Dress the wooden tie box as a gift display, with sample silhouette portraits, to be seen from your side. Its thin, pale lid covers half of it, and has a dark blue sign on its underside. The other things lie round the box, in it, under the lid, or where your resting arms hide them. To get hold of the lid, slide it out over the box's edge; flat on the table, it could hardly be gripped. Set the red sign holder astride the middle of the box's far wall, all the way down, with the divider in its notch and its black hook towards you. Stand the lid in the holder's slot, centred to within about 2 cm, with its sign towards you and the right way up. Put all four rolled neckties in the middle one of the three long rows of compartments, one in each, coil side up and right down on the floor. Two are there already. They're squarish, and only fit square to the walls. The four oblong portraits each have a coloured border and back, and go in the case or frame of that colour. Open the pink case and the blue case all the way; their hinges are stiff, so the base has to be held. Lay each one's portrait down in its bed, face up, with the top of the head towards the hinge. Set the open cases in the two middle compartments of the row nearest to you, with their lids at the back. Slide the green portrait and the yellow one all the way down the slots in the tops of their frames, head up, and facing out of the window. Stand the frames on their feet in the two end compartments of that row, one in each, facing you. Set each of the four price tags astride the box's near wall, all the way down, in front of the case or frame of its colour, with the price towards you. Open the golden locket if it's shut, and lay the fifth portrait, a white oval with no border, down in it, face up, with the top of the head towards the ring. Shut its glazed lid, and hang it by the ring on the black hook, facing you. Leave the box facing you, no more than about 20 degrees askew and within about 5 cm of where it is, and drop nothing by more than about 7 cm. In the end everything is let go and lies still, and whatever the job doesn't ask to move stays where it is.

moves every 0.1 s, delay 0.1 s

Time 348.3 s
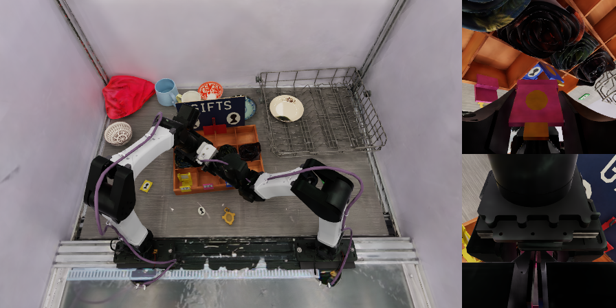C560 R470708371427516567560467573000 L476717369526594521559468574047

R501506503 L503499499
R501506503 L502499499
R501506503 L503499499
R501505502 L503499498
R501505501 L503499498
R501505500 L504499497
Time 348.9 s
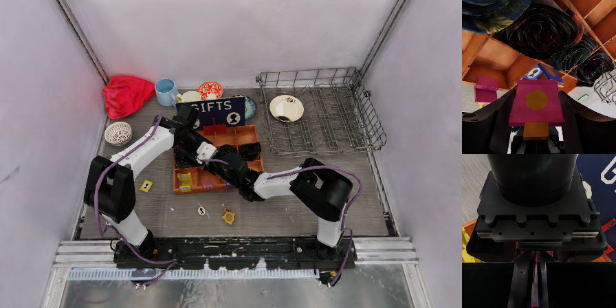C560 R469709371427515566560467573000 L475717369525594521559468574047

R501505500 L503499497
R502505500 L503499498
R502505500 L503499498
R502505500 L503499497
R502505500 L503499498
R501505500 L503499498
R501505500 L503499498
R501504500 L503499498
R502504500 L503499498
R502504500 L503499498
R501504500 L503499498
R501503499 L502499498
R501503499 L501499499
R501503499
